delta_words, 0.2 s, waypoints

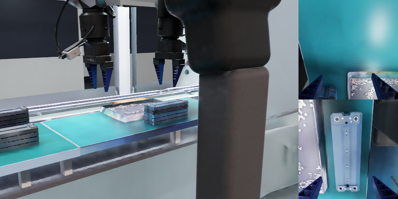R 65 163 1054, 0 100 -1, 61 -1 -79, 71. L -160 162 963, 1 100 0, -62 0 79, 71. Camera 298, 0 21 98, 100 0 0

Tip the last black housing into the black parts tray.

R left 2 up 3 tipaway 0 open 1 L right 0 tipaway 0 open 1
